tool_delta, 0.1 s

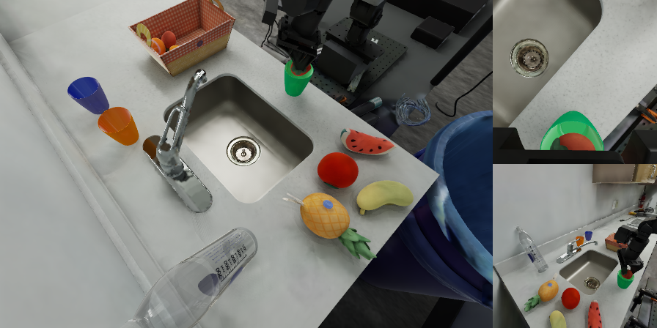R 148 422 509, -26 96 2, 12 1 99, 37. Camera 515, 0 89 45, 100 0 0

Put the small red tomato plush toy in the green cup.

R497501515498499499463
